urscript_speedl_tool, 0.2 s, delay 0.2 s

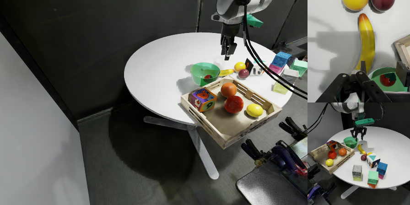R 335 418 720, 6 100 1, 0 1 -100, 53. Camera 554, -6 71 70, 100 8 0

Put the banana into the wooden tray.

speedl(in_tool([0.006, -0.003, 0.034, 0.01, -0.02, -0.02]), a=5)
rq_move(101)
